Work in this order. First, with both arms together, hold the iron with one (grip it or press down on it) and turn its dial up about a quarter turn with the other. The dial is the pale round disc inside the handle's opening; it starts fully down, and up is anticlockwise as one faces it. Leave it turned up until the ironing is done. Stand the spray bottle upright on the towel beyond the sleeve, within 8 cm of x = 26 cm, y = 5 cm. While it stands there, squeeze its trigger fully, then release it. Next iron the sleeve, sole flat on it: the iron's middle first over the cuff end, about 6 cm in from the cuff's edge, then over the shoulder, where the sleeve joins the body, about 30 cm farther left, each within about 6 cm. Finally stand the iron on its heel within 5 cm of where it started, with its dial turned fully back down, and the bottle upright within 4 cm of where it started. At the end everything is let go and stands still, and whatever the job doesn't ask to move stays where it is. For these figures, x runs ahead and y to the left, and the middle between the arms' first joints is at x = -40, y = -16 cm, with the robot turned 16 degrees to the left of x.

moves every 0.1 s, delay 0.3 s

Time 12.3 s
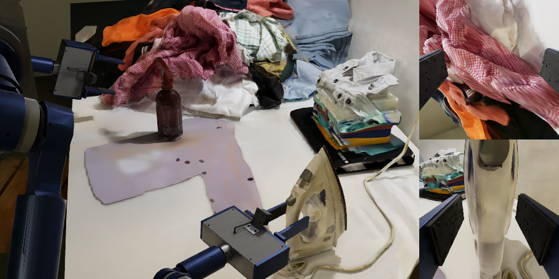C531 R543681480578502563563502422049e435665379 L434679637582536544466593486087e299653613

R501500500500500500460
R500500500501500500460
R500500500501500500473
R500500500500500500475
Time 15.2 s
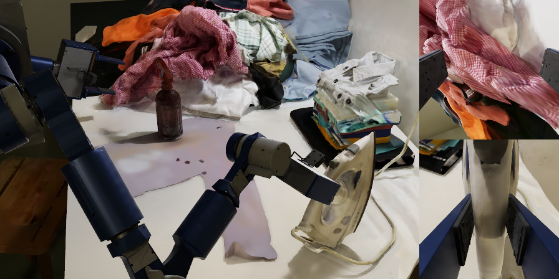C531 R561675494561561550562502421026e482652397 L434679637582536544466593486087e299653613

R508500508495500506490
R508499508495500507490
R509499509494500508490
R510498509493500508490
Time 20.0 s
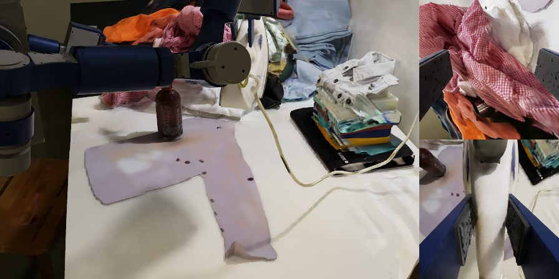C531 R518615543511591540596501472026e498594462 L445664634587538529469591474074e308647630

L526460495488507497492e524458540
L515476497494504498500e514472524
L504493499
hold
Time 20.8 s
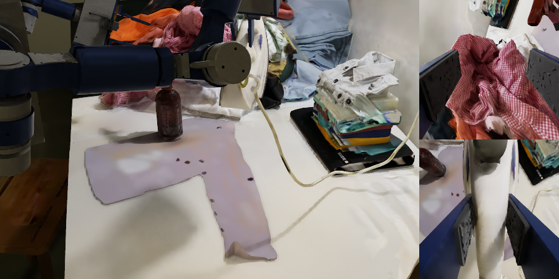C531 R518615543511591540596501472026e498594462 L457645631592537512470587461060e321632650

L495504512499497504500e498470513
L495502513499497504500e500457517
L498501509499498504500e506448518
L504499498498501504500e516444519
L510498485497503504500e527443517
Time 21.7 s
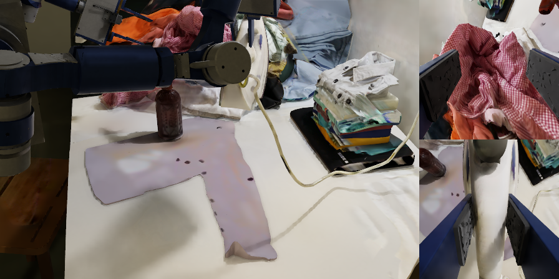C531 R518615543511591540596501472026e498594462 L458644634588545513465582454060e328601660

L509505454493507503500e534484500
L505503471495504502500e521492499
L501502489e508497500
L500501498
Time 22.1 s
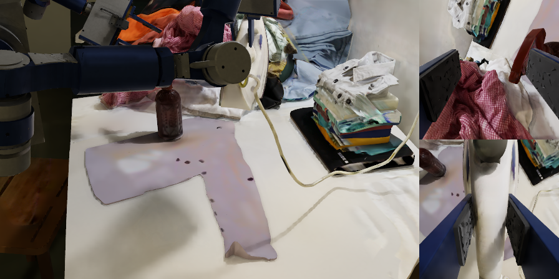C531 R518615543511591540596501472026e498594462 L465644613587549497457575449060e345587663

hold
hold
hold
L504500500500500499500e503500500
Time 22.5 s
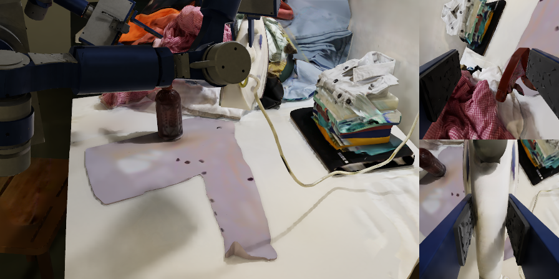C531 R518615543511591540596501472026e498594462 L465645608586550493454572448060e350585663

L514498498501501498500e515498499
L528495491501502496500e530495497
L541492478499504493500e546496493
L550487460496506491500e557501489
L554481440492508490500e563509483
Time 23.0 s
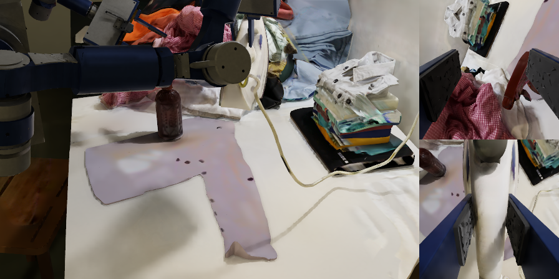C531 R518615543511591540596501472026e498594462 L472644608588547493457574448060e357585661

L552475421486510489500e565518478
L545470411481510490500e561525473
L535468411479510491500e554529470
L524469421479509493500e543529471
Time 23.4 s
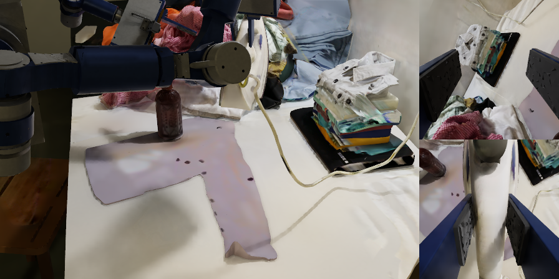C531 R518615543511591540596501472026e498594462 L494635585593530479463573443060e380588655

L515474439482506496500e531525476
L507484463489504498500e518516484
L502494485496502499500e507506494
L501499497
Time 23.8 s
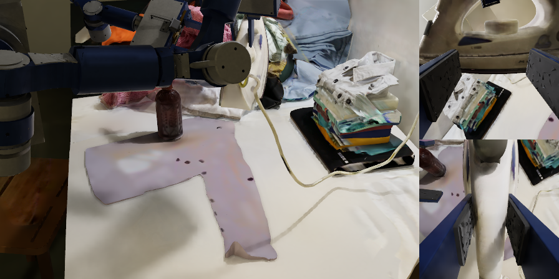C531 R518615543511591540596501472026e498594462 L506621553592512462462558428060e397597645

hold
hold
hold
hold
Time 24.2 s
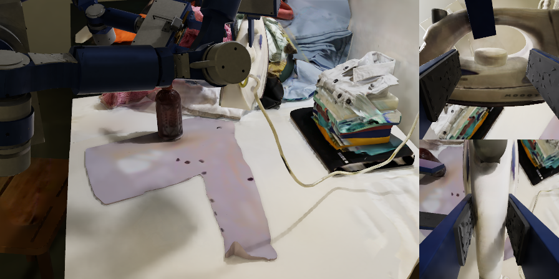C531 R518615543511591540596501472026e498594462 L506620549591510460461555426060e401600642

L506500499501502501500
L511501497503504501500
L513500496503504501500
L513501495503504501500
L510500495503504501500
L509501495502503501500
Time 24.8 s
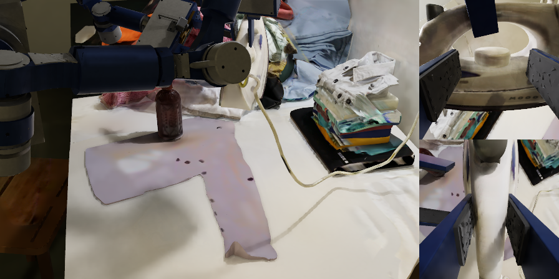C531 R518615543511591540596501472026e498594462 L510620548589512457458557429060e402598642

L509501495
L509501495500501501500
L508501495
L507501496500501501500
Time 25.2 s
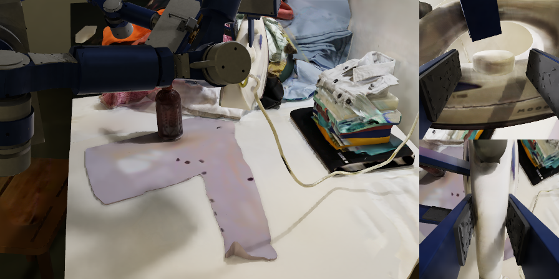C531 R518615543511591540596501472026e498594462 L514620547588514454455559433060e404597640

L506501496
L504501497500501500500
L504501498
L505501498
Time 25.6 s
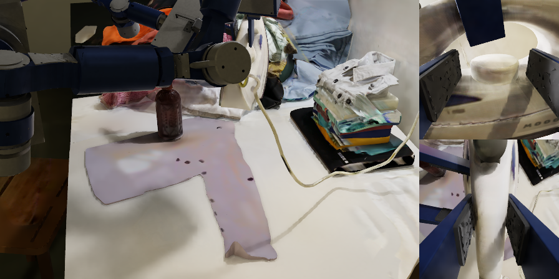C531 R518615543511591540596501472026e498594462 L518621545587515453454558433060e406597638

L505500497
L504500498
L502501499500500500495
L500500499500500500495
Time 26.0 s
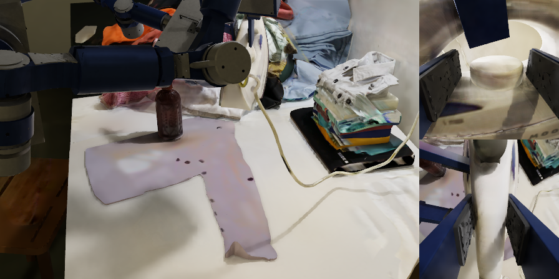C531 R518615543511591540596501472026e498594462 L520621544587515452453558433060e407598637

L499500499500500500492
L500500500500500500492
L500500500500500500492
L500500500501500500492
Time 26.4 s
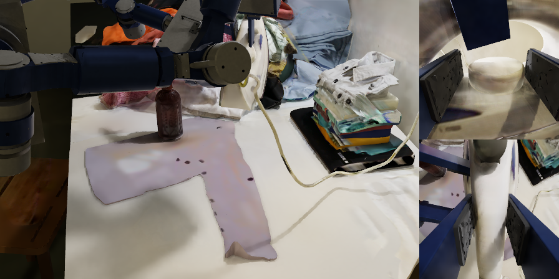C531 R518615543511591540596501472026e498594462 L520621543586515452453558433053e407598636

L500500500501500500492
L500500500500500500495
L500500500500500500495
L500500500499495496506
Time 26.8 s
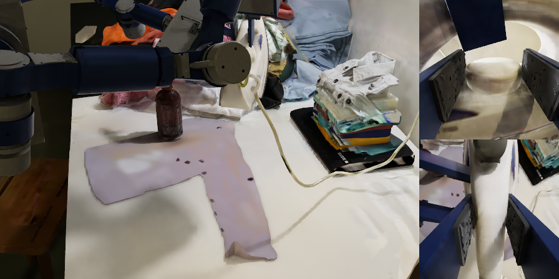C531 R518615543511591540596501472026e498594462 L520621543586516452452558434050e407598636

L500500500498489492500
L500501500497487491500
L500500500497487491500
L500500499497487490500
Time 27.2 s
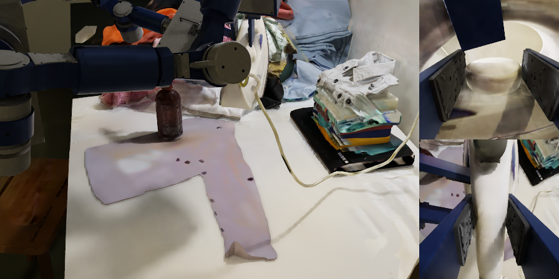C531 R518615543511591540596501472026e498594462 L520621543591510459461559429049e409601633

L500501499497487490500
L499501499497487491500
L499501499497487491500
L499500499497486491500
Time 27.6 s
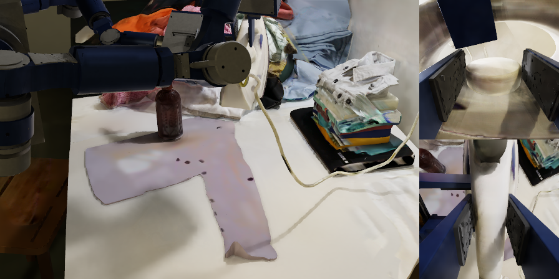C531 R518615543511591540596501472026e498594462 L520621544597495477485560421050e414611625

L499501499497487491500
L499501498497487490500
L500500498497487490500
L499501498498491494500
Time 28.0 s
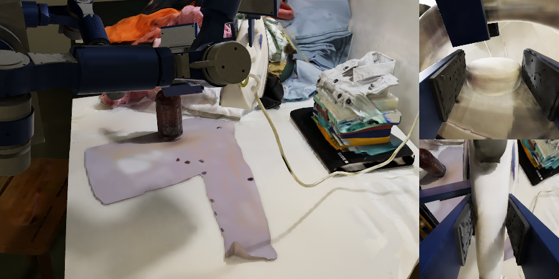C531 R518615543511591540596501472026e498594462 L520621544598481497509557418050e418621611

L499501498500495497500
L500500499500498499515
L500499499500500500515
L500500500500500500507
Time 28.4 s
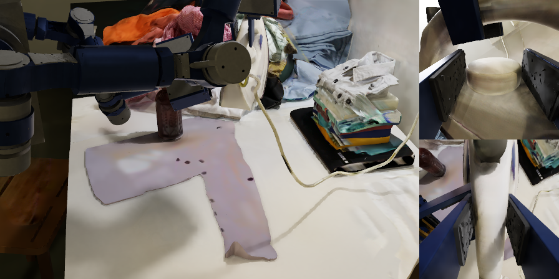C531 R518615542511591540596501472026e498594462 L520621544595472511525552418050e419627600

hold
hold
hold
L500500500501506504500
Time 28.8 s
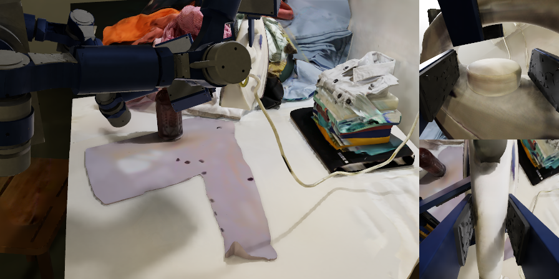C531 R518615543511591540596501473026e498594462 L520621544595471512526552419064e419626601

L500500499502512508500
L501499502503513509500
L501499503503513509500
L501499503503513509500
L500499503503513509500
L500499502503513509500
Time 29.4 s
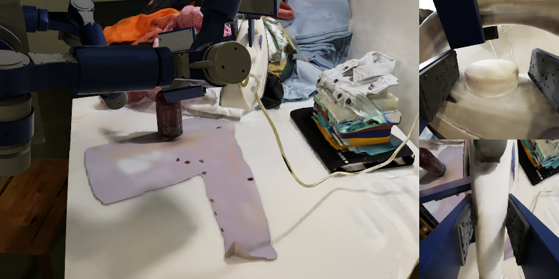C531 R518615543511591540596501473026e498594462 L520621543598483493504557418064e417619613

L501499502503512509500
L501499502503512510500
L500499502503513510500
L500498502503511508500
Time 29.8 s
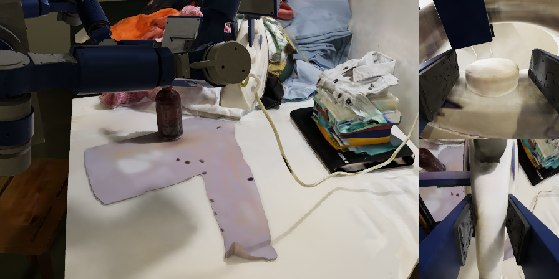C531 R518615543511591540596501473026e498594462 L520621543596498474480560423064e413609626

L501499502502509506500
L501500501502508505500
L500500501502508506500
L500499501501505504495
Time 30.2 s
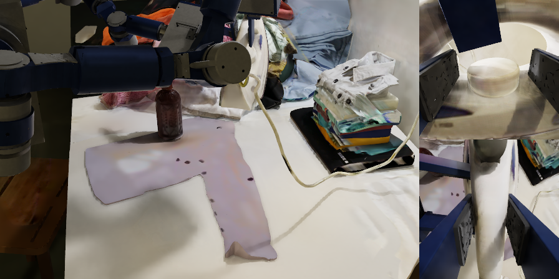C531 R518615543511591540596501473026e498594462 L520621543590511458460559430064e409600634

L501499501500501501495
L500500500500500500492
L500500500500500500492
L500500500500500500492
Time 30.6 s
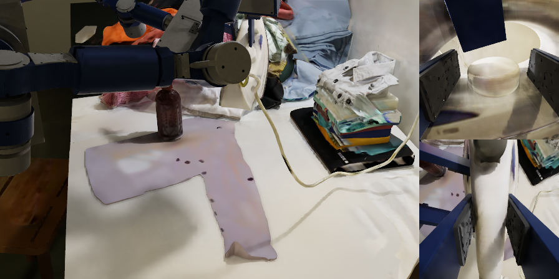C531 R518615543511591540596501472026e498594462 L520621543586516452452558434061e407597636

L500500500500500500492
L500500501500500500492
L500500500500500500492
L500500500500500500492
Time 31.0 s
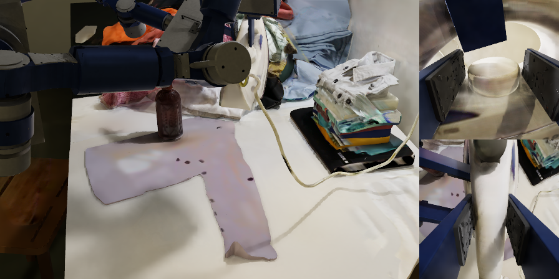C531 R518615543511591540596501472026e498594462 L520621543586516451452558434051e407597636

L500500500500500500495
L500500500500500500495
L500500500499494495506
L500500500498488491500
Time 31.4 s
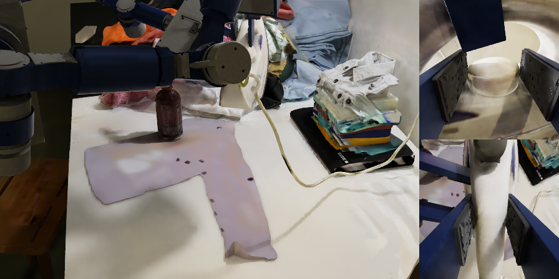C531 R518615543511591540596501472026e498594462 L520621543586516451452558434047e408598636

L500501500497487491500
L500500500497487491500
L500501500497487491500
L500501500497487490500
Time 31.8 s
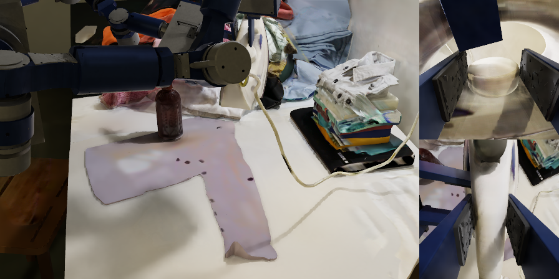C531 R518615543511591540596501472026e498594462 L520621543593507463467560427047e410603632

L500501499497487490500
L499501499497486491500
L499500499497486491500
L499500498497487490500
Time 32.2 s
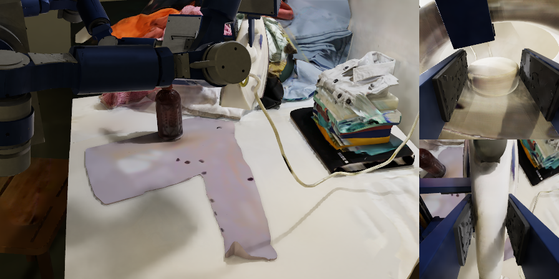C531 R518615543511591540596501472026e498594462 L520621543598491482490559420047e415613621

L499501498497487490500
L500501499497487491500
L500500499498491494500
L499500499499496497500
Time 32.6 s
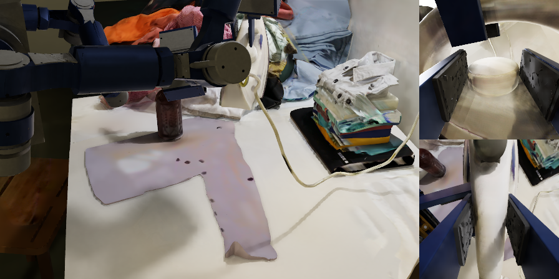C531 R518615543511591540596501472026e498594462 L520621544597477503515555418047e418622608

hold
hold
hold
hold
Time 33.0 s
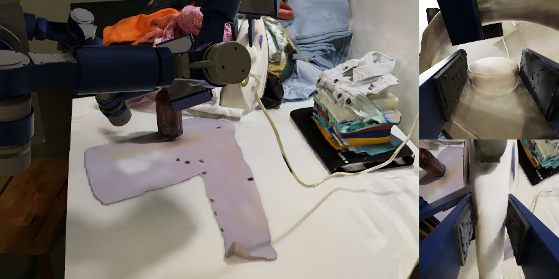C531 R518615543511591540596501472026e498594462 L520621544595471511525552419047e419627599

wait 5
L500500499500500500514
L500500500500500500512
hold
hold
hold
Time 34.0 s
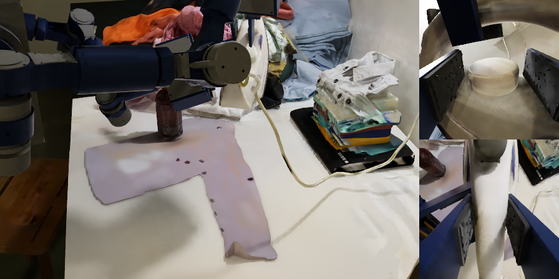C531 R518615543511591540596501472026e498594462 L520621543595471511525552419060e419627599

hold
L494502499
L489504498
L487504498
L487504499
L487505499
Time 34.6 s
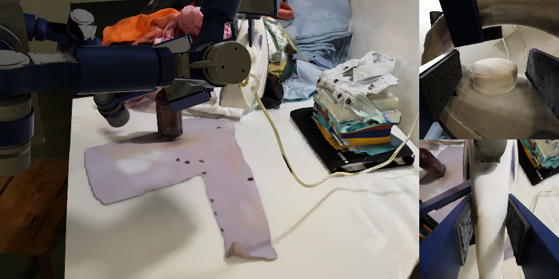C531 R518615543511591540596501472026e498594462 L518621543595471511526552418059e419627599

L487505499
L487504498
L491503499
L479486498500500500527
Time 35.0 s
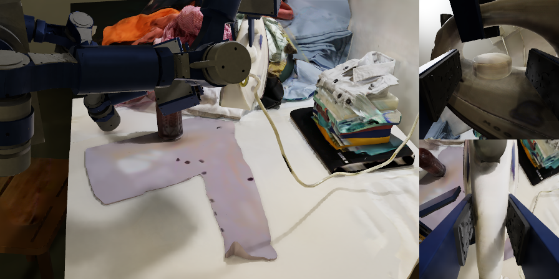C531 R518615543511591540596501472026e498594462 L512623542595471511526552418059e418629600

L464469496500499500527
L476478497500500499509
L494495499
hold
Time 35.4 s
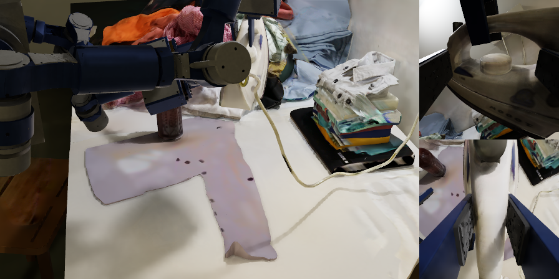C531 R518615543511591540596501472026e498594462 L502618541595471512526553419086e417630601

hold
hold
L498508510496498502500e496506502
L492532534487494506500e486521509
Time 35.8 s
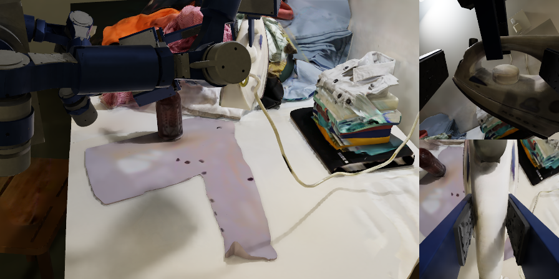C531 R518615543511591540596501472026e498594462 L501616541595470512527552419086e416631603

L480564562476488509500e470539517
L463590583469482511500e454552521
L443604589467478512500e441556521
L425605585469476511500e432551519
L417592571475476509500e433541514
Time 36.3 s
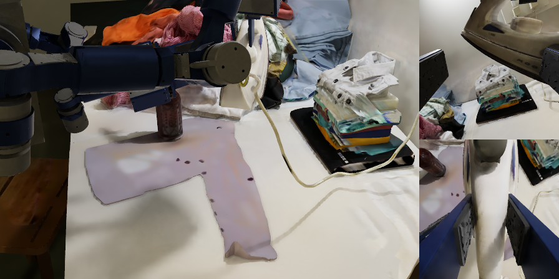C531 R518615543511591540596501472026e498594462 L493640564594488533535528411086e405643607

L425570553483480507500e443529509
L450541531490487504500e463516505
L479516512496495502500e485506501
L496503501
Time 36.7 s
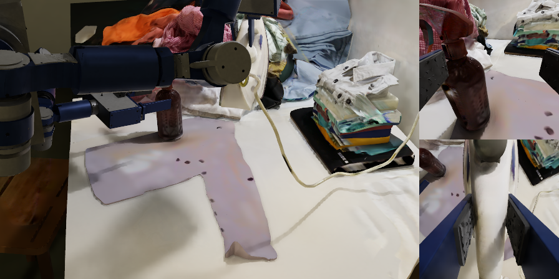C531 R518615543511591540596501472026e498594462 L461677594577517561561502421086e383659614

hold
hold
hold
L505503502
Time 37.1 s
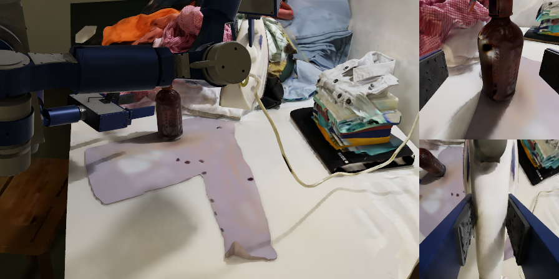C531 R518615543511591540596501472026e498594462 L456680598574520564566500424086e376662615

L510506504
L511507505
L511506505
L509504504
L509505504
L511506504
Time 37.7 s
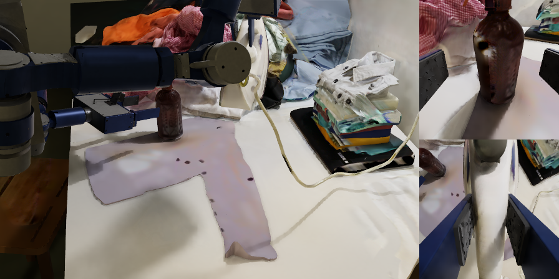C531 R518615543511591540596501472026e498594462 L460683599574520564565500424086e377661615

L512506505
L511506505
L509505504
L508504504
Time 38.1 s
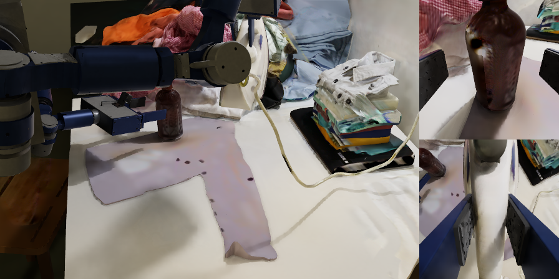C531 R518615543511591540596501472026e498594462 L465685601574520564565500424086e378661616

L507503506
L507502506
L506501505
L505501505
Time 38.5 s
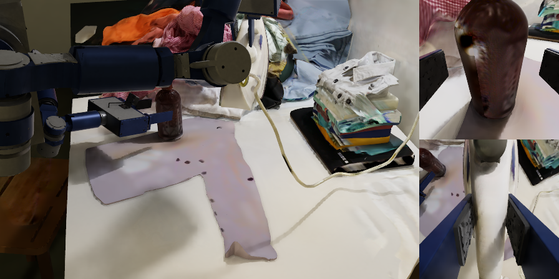C531 R518615543511591540596501472026e498594462 L468687603574520564565500424086e379660616

L505501505
L505501504
L504501503
L504501503
